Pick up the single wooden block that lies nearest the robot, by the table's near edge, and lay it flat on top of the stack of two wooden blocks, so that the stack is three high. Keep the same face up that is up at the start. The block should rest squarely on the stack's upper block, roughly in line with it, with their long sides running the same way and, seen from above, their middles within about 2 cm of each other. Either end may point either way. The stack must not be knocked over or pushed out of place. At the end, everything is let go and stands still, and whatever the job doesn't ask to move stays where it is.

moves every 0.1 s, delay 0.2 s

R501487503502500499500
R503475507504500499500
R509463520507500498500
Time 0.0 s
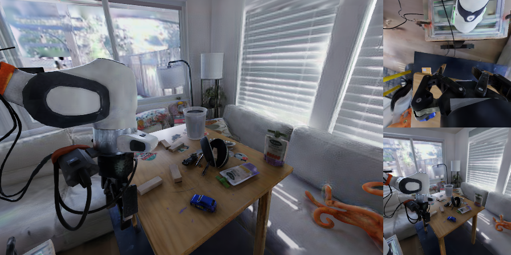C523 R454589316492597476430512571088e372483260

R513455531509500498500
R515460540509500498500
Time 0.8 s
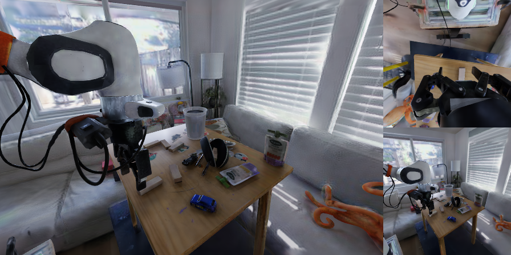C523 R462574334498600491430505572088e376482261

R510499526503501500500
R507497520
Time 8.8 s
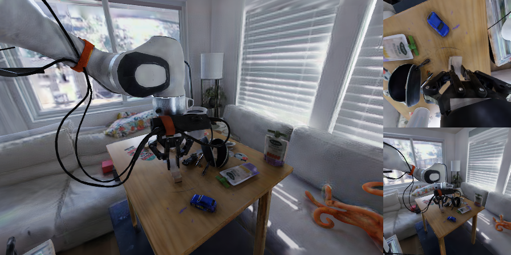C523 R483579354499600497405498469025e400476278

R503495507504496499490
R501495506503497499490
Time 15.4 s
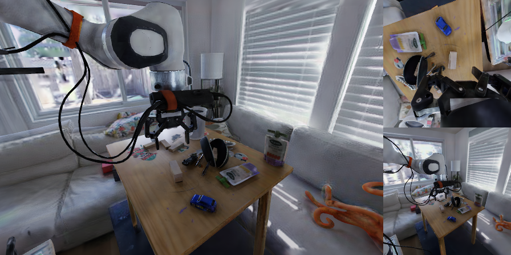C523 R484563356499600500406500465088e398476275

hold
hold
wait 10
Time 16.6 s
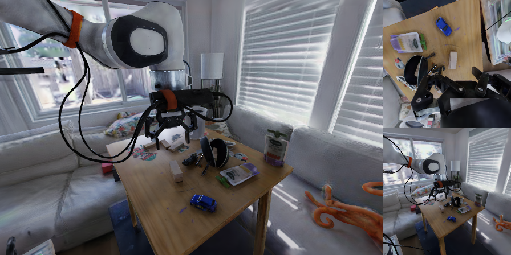C523 R484563356500600500406500466088e398476275

done
